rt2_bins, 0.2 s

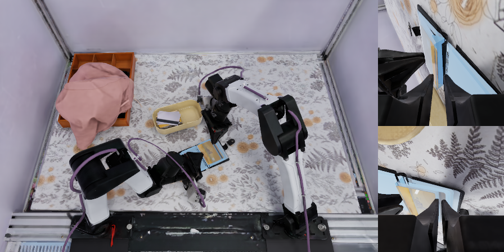R 310 -63 23, -17 30 -94, 40 -85 -34, 5. L 236 -13 23, 39 -78 -49, -22 43 -87, 14. Camera -173 8 964, 50 2 -87, 1 -100 -2

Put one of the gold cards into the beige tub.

0 128 128 128 128 128 128 240 131 123 128 128 128 128 211
